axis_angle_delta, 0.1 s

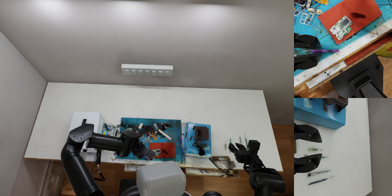R 369 -491 138, 67 4 -74, 1 -100 -5, 31. L 295 88 15, -13 -16 -98, -86 51 3, 8. Camera 65 32 1353, 45 3 -90, 5 -100 -1

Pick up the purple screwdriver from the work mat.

right position: 0.0 0.0 0.0; gripper: 3.2
left position: -0.3 -0.5 2.3; rotation: -0.80 -0.19 0.57 0.3; gripper: 0.0
